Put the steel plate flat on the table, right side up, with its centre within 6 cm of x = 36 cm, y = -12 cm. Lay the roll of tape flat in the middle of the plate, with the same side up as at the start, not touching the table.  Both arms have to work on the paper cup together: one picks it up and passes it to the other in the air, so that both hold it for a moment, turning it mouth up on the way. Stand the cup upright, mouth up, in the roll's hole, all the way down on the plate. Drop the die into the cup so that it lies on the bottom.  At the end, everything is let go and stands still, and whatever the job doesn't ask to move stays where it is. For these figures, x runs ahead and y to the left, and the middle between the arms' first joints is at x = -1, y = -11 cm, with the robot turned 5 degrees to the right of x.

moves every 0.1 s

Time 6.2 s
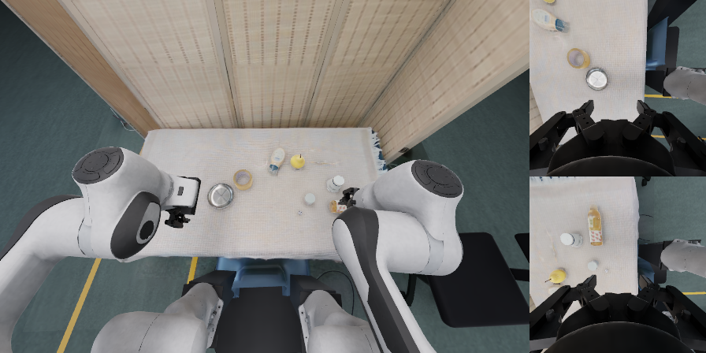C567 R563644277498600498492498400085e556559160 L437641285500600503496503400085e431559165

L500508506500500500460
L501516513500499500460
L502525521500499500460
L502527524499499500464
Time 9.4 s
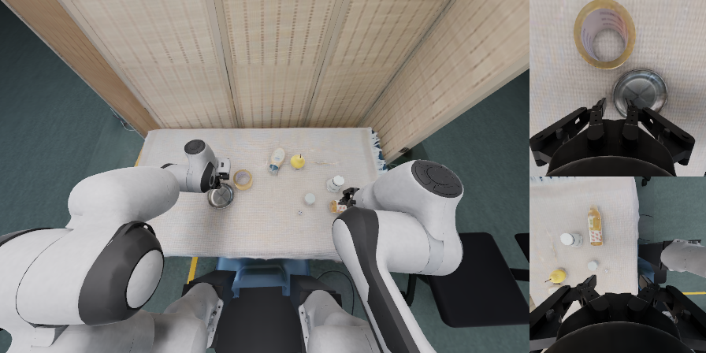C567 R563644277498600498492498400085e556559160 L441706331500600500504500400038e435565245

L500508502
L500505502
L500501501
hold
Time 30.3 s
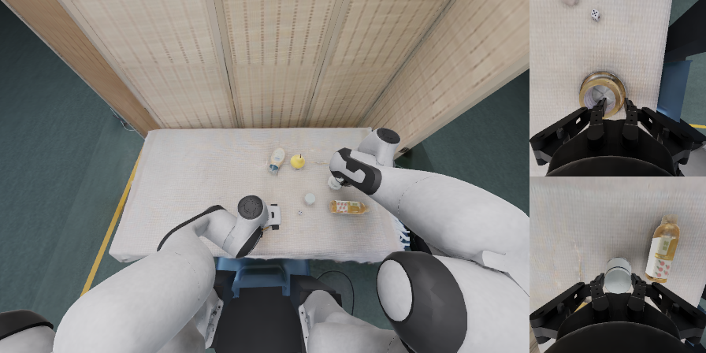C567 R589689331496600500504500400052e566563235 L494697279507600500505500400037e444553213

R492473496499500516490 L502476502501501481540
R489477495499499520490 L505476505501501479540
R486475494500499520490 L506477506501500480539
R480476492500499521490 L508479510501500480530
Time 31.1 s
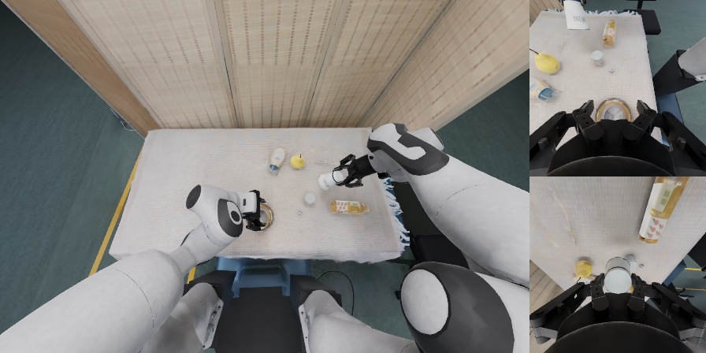C567 R575674325444583497504500400052e571561231 L500680287560580502504499400085e436552205

R476487489500499520490 L510484517501500480500
R476487490500500521490 L509485518502500480500
R477487491500500520490 L510484517502500480500
R476487490500499520490 L509484517501500480500
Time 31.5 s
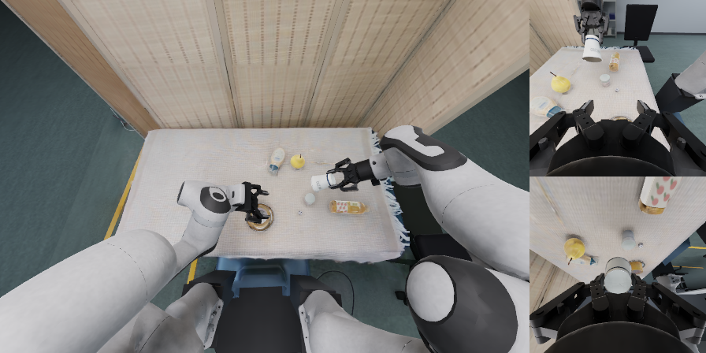C567 R566670320423563496504499400052e574562232 L504673294580560503504500400085e436552211

R476487490500499520490 L509484518501500481500
R476486490500500521490 L510484518501500481500
R477487490500500520490 L510484518502499480500
R477486490500500520490 L510484516502500480500
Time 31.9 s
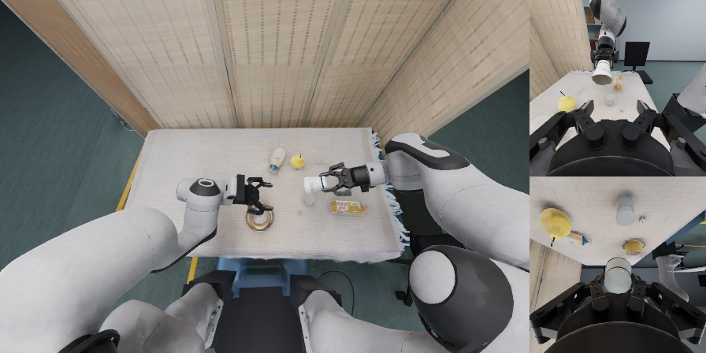C567 R556666315408539495505499400052e577564235 L508665301594535504504500400085e438554220

R477486490500500520490 L511485517501500481500
R487491494501500512490 L507492511500500489500
R490492495501500510490 L508494508501499491500
R488489496501500511490 L509492506501499489500
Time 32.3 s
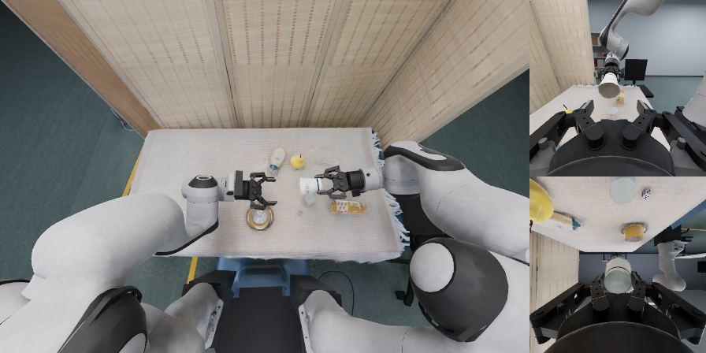C567 R550663312402521495505499400052e580567237 L512661305598517504504499400085e440557229

R485489494501500513490 L510492508501499488500
R492496497501501508490 L506499507501499493500
R493492498501500506490 L507497504501499495500
R494491498501500505490 L507496501501500496500
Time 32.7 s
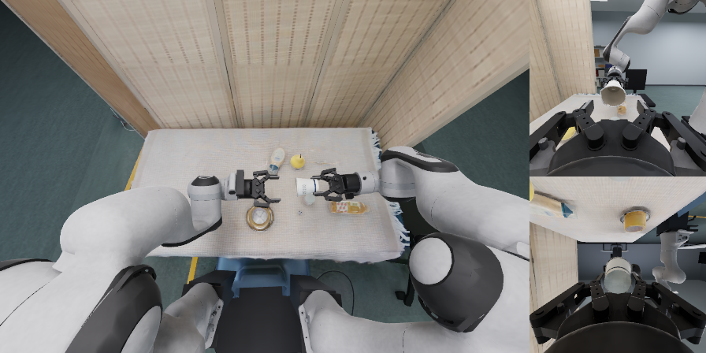C567 R546661311401510495505499400052e581568239 L515660307600506504504500400085e442559234

R493492497501500506490 L507499502500500496500
R494494498501500506490 L507500503500499496500
R494493498501500507490 L508499503500499496500
R494493498501500506490 L507498501501499497500
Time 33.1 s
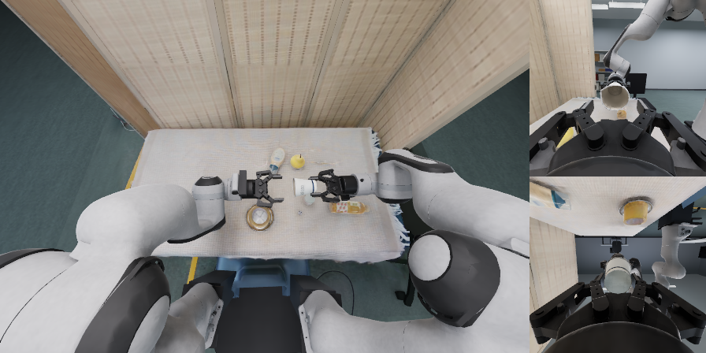C567 R543660309400502495505500400052e582569240 L518659308600501504504499400085e443560236

R497495499501500504490 L504499502
R499496500
R500495501
R500495501
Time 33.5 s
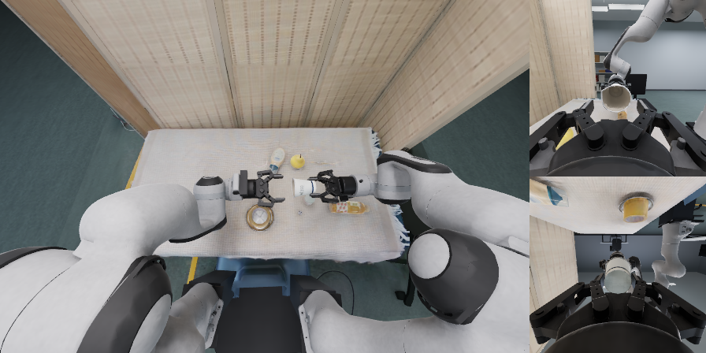C567 R543660309400500495505500400052e582570240 L519659308600501504504500400085e443561237

R500495501
R500497501
hold
hold
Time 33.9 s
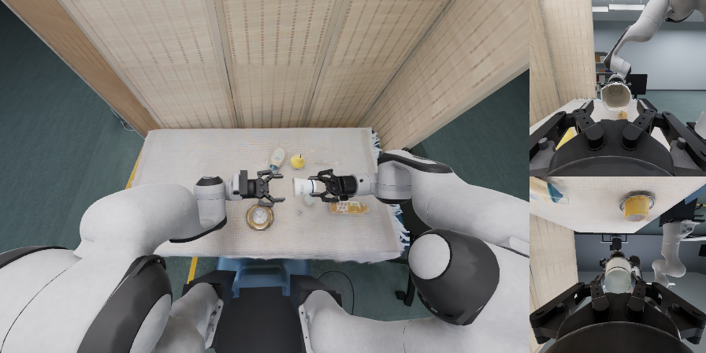C567 R543659309400499495505501400052e582570240 L519659308600500505505500400085e443561237

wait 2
L510499500
L518498500
L521498500
L516500501
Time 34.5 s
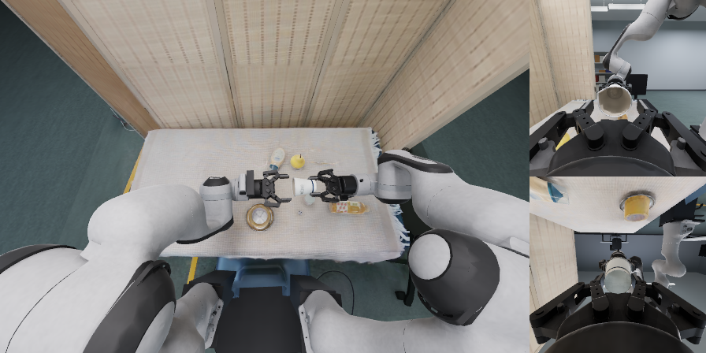C567 R543659309400499495505501400052e582569240 L525658308600500505505500400085e445561236

L510500502
L509500501
L509500501
L508500501
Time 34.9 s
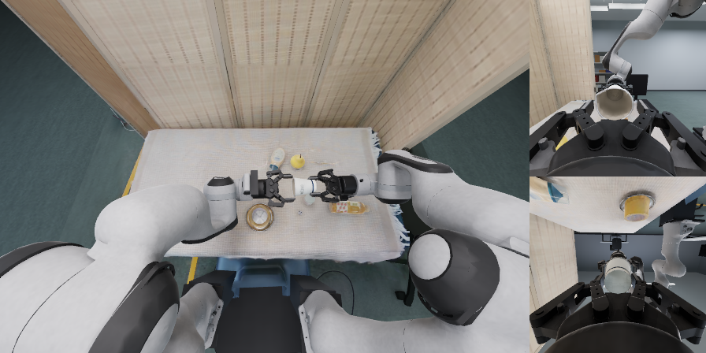C567 R543659309400499495505501400052e582569240 L529659308600500505505500400085e446561237

L508500501
L508500501
L506500501
L503500501500501500460
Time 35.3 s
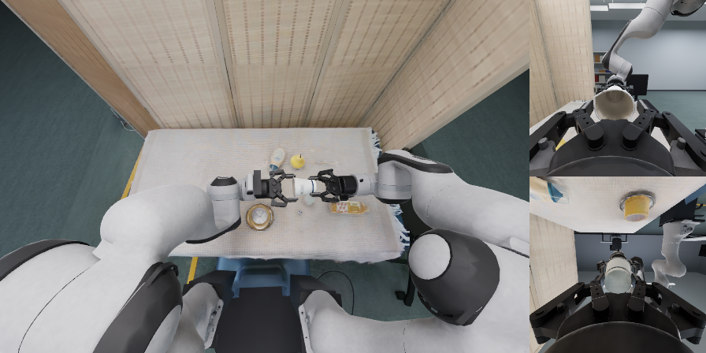C567 R543659309400499495505501400052e582569240 L531659308600500505505500400085e447562237

L501500501500501500460
L500500501499500500460
L500500500499500500460
L500500499499500500460
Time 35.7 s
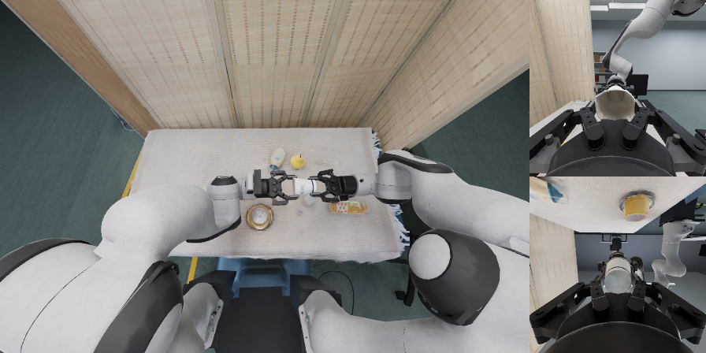C567 R543659309400499495505500400052e582569240 L531659308600500505505500400069e447562237

L500500499500500500460
L500500499500500500460
hold
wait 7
R501500500500500500526
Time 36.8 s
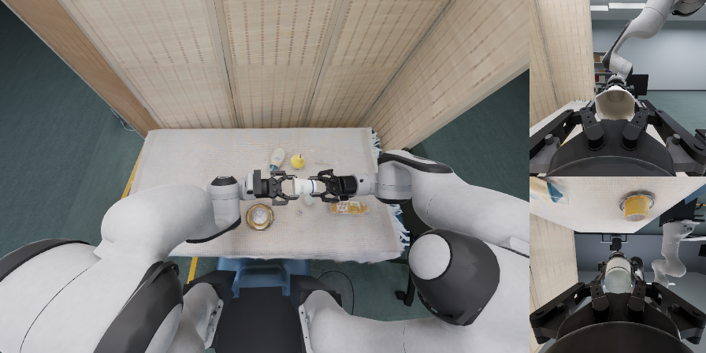C567 R543659309400499495505501400052e582569240 L531659308600500505505500400069e447562237

R501500500500500500526
R502500500500500500526
R503500500499501500519
R509501500499500493511 L492502500500500507490
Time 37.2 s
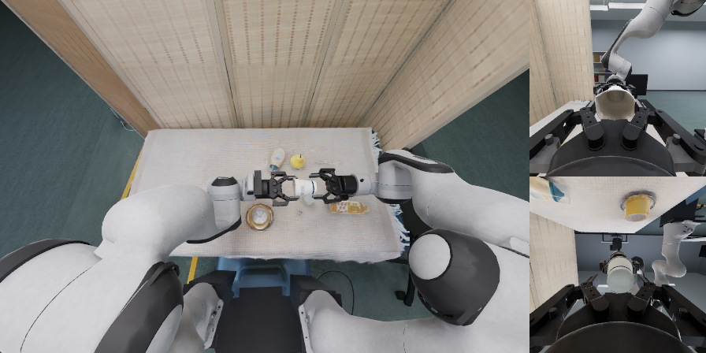C567 R544659310400501496504501400077e581569239 L531659308600502504504500400069e447561236

R515502499499500486500 L487506496500500514490
R518500498500500480500 L483507491499500519490
R517500497500500480500 L483507489499500520490
R517505496500500480500 L482510490499500520490
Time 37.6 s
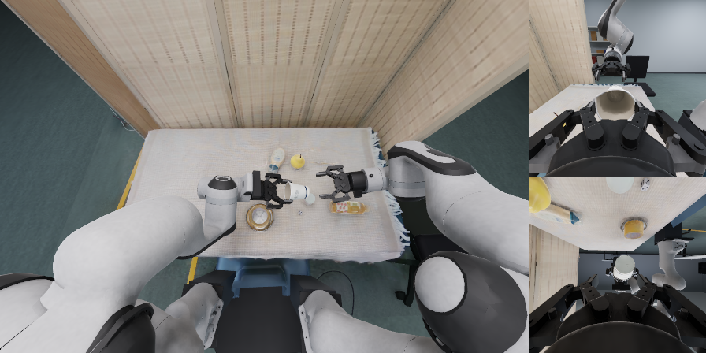C567 R551659310404527496504501400078e577562231 L524663304596528504504500400069e443556226

R518504496500500480500 L482509491499500520490
R519503495500500480500 L482509490499500520490
R518501494499500480500 L482509490499500521490
R518502494499500480500 L482509490499500521490
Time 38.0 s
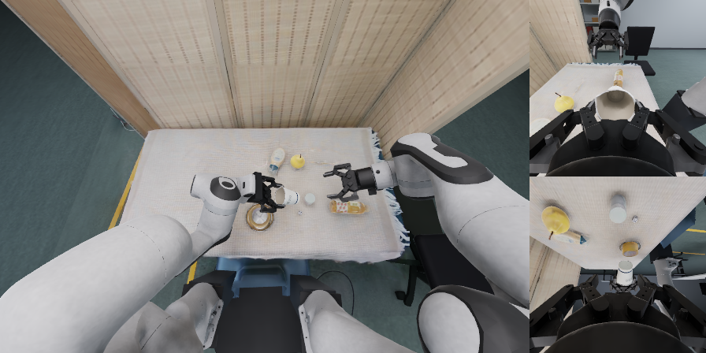C567 R557659310414550497504501400078e572558223 L518666301586551504504500400069e440553216

R518502494500500479500 L481509490499500520490
R518501492500500479500 L481509490499500520490
R518501491500500480500 L481509491499500520490
R518501491499500480500 L481509491499500521490
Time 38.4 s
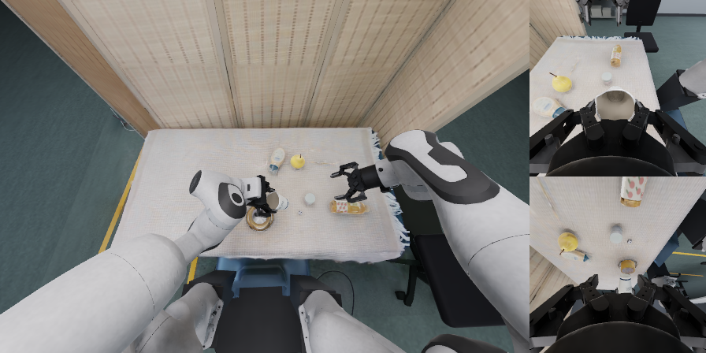C567 R565659308432573498505502400078e566554213 L510670297568574503504500400069e437552209

R519501491500501480500 L481509491499500521490
R518500491500501479500 L480508491499500521490
R518500489500500479500 L480507491499499520490
R518500490499500479500 L480508491499499521490
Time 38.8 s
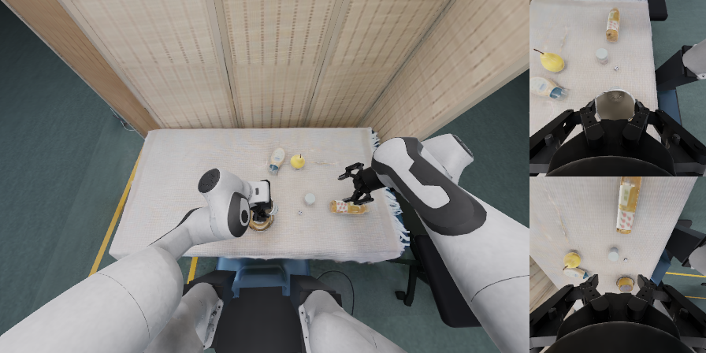C567 R573658306460592499505501400078e560552203 L501674292540592501504499400069e437551203

R518500491500501480500 L481509492500500520490
R512501493500501488500 L489505496500500513490
R510501493500500490500 L491505497500500510490
R512501495499500489500 L491506497500500511490
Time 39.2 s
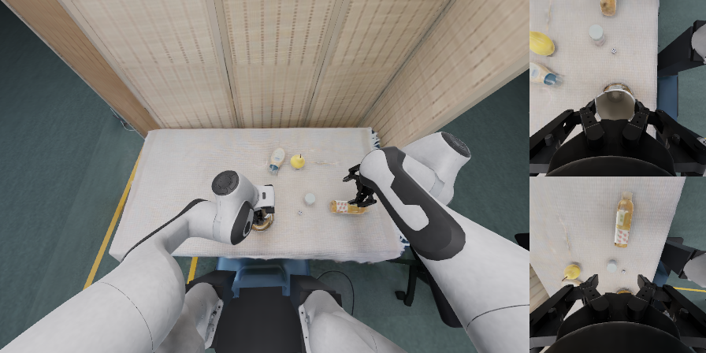C567 R578658304478597500505501400078e557551198 L496677289522598501504500400069e438551202

R512500495500501487500 L491508497500499512490
R507501494499501492500 L495505499500499508490
R509502495499501493500 L497505501499500506490
R510501496499500493500 L498506501499500507490
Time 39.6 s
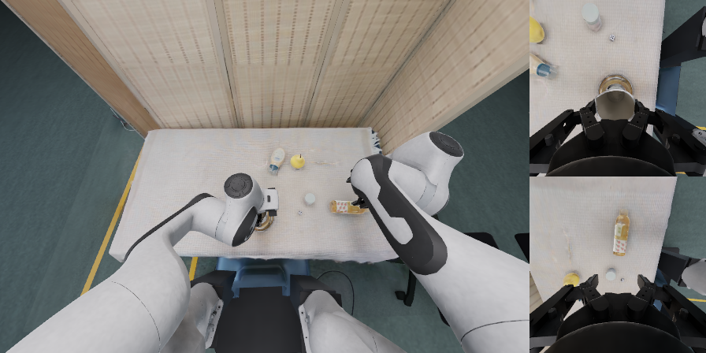C567 R581657303490599500505501400078e555551195 L493679288510600500504500400069e439552203

R508500496500500492500 L499507501500500508490
R507500495500501493500 L499507502500500507490
R509501495500501493500 L498506502500500506490
R506501496499500496500 L499504503500500504490
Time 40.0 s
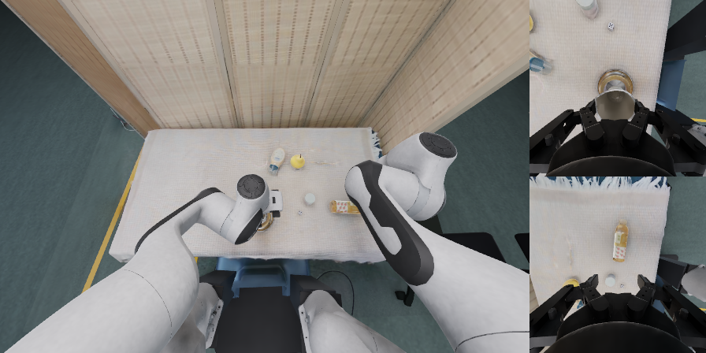C567 R583657302498600501505501400078e553551193 L492682288501600500504500400069e441552206

R503502497 L502501502
R502501498 L501499501
R503501498
R503501498
R503501498
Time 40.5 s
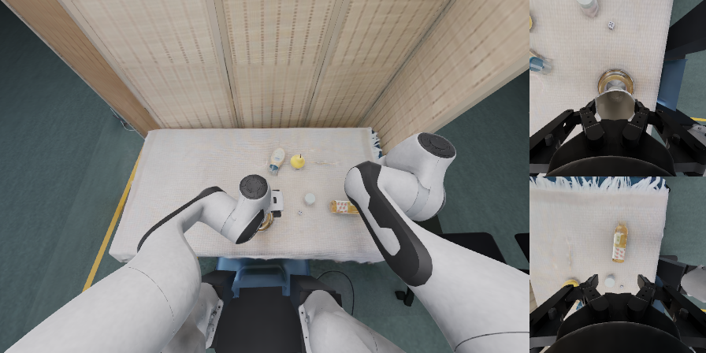C567 R583657302499600500505501400078e553551193 L493682288500600500504500400069e441552206

R502501499
hold
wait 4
L500512500
L500524500
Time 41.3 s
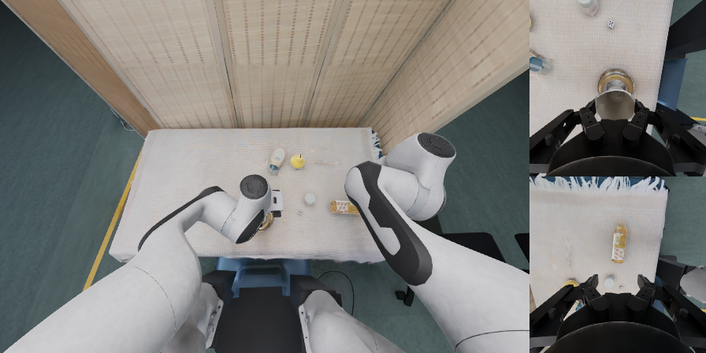C567 R584657301499600500505500400078e553551193 L492684288500600500504500400069e442552208

L501532501
L502527502
L501518502
L501509501
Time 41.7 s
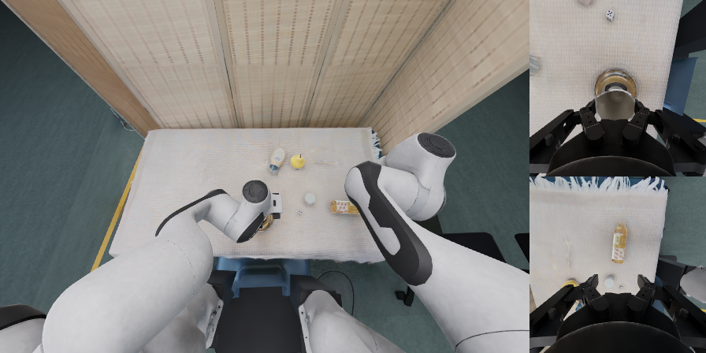C567 R584657301499600500505500400078e553551193 L493694288500600500504500400069e444554216

L500510500
L500510500
L500512500
L501510501
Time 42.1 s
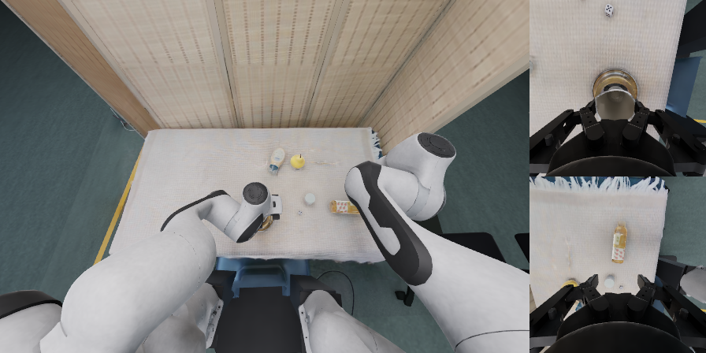C567 R584657301499600500505500400078e553551193 L493698288500600500504500400069e445555219

L501508501
L501508501
L500509501
L500506501
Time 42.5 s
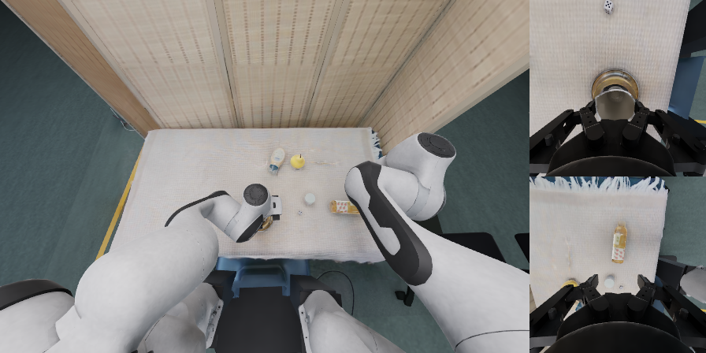C567 R584657301499600500505500400078e553551193 L493700288500600500504500400069e446555222

L500503501500500500516
L501502501500500500516
L501502500500500500516
L500502500500499500511
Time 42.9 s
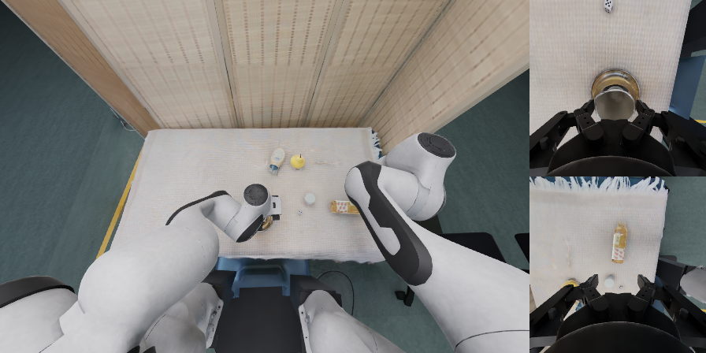C567 R584657301499600500505500400078e553551193 L493701288500600500504500400083e446556223

hold
hold
hold
L501491500
L501481500
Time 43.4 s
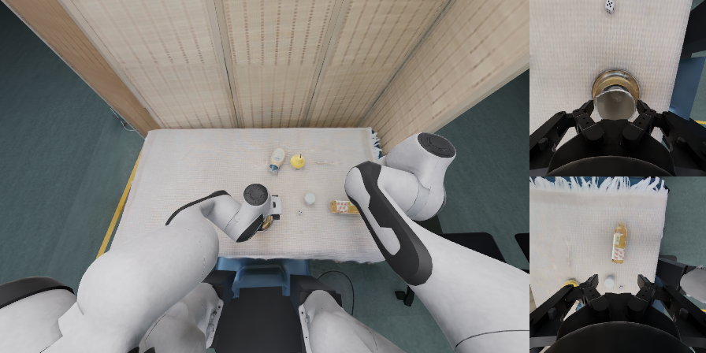C567 R584657301499600500505500400078e553551193 L493700288500600500505500400085e446556222

L504471500500497500460
L507468499499493500460
L520482500499488500460
L529494502499485500462
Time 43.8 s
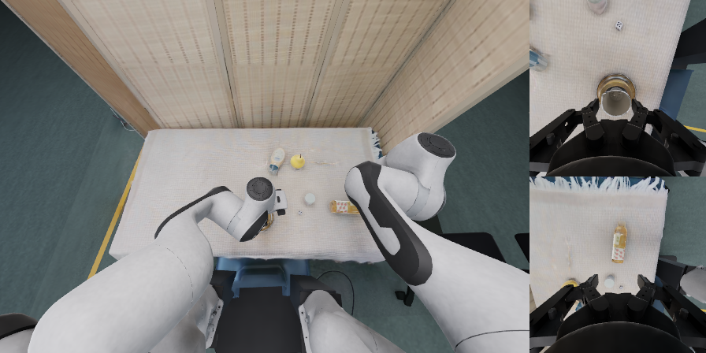C567 R584657301499600500505500400078e553551193 L496689289500600500515500401065e444553214

L535504503500484500471
L533504504500483500480
L532502505500483500489
L533502504499484500500
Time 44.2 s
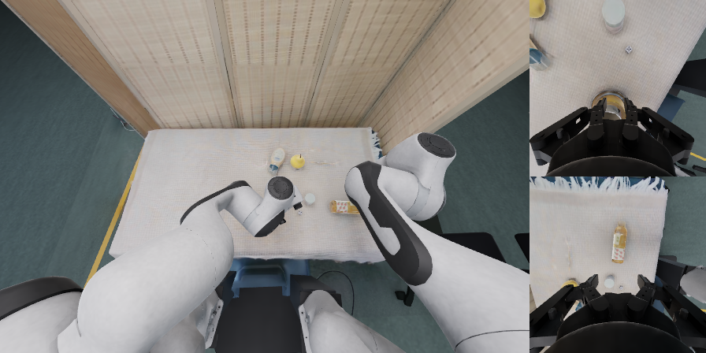C567 R584657301499600500505500400078e553551193 L512691290501600500542500409036e449556222

L533503504499484500500
L533503504500484501500
L533502503500484501500
L533502504500484501500
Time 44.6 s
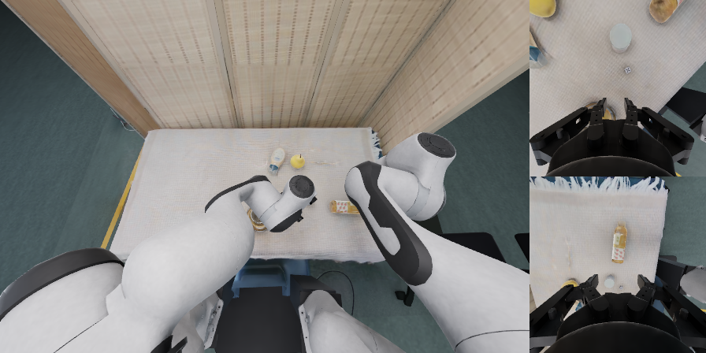C567 R584657301499600500505500400078e553551193 L526692291500600500562500422036e454560229

L532503506500484500500
L531503505500484501500
L532506504500484501500
L530509504500484501500
